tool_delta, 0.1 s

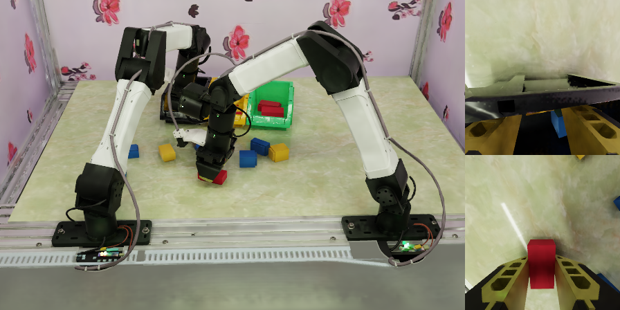R -51 730 1022, -16 98 6, 35 0 94, 31. L -156 710 1348, -23 93 28, 12 -26 96, 52. Camera 748, 0 55 83, 100 0 0

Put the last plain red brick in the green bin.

R499500497500500500489 L506503474499499500501
